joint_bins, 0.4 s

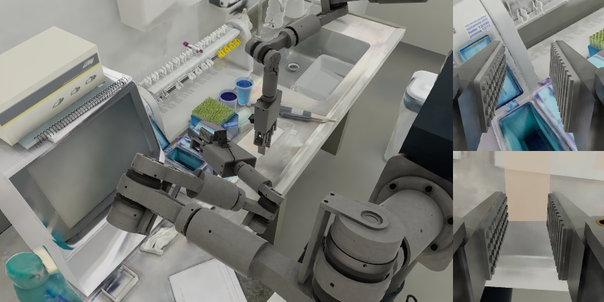R joints -20 80 23 -77 71 85 69, 406 -106 73, 0 0 -100, 8 -100 0, 25. L joints 4 79 33 -117 10 99 -115, 513 84 222, 92 -34 -22, -40 -85 -35, 28. Camera 15 649 961, 39 -55 -73, -82 -58 0

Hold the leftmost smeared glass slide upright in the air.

134 125 130 125 134 134 113 64 134 126 135 136 150 126 135 89
